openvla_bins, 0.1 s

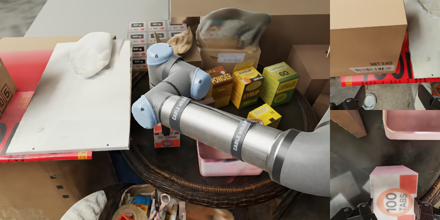R 4 60 973, 6 70 72, 4 71 -70, 62. L -525 4 559, -1 25 97, 100 0 1, 88. Camera 848, -2 -69 -73

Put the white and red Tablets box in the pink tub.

130 115 113 128 125 125 63 128 128 128 128 128 128 255
